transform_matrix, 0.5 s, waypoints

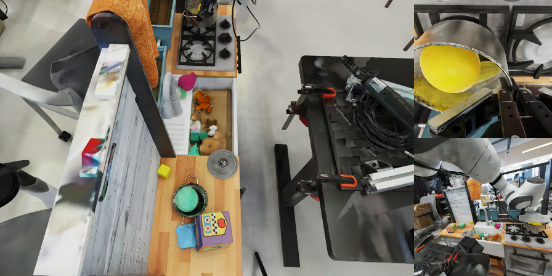R 688 -465 105, 46 3 -89, -5 100 0, 7. Camera 600 366 775, 4 -45 -89, -100 -7 0
matrix: -0.888 -0.049 0.457 0.688 -0.042 0.999 0.026 -0.465 -0.457 0.004 -0.889 0.105; gripper: 0.007

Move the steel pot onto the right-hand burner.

matrix: -0.893 -0.050 0.446 0.692 -0.043 0.999 0.025 -0.462 -0.447 0.003 -0.895 0.106; gripper: 0.000
